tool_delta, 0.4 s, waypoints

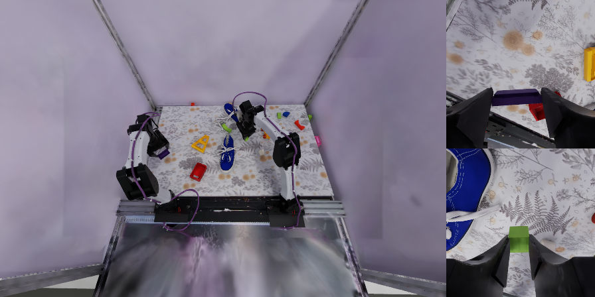R 118 846 574, -18 96 23, 85 4 53, 24. L -366 800 453, -13 96 25, 74 -7 67, 63. Camera 953, -2 87 50, 100 2 0

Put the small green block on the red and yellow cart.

R506678499481505547476 L346567521518501464459
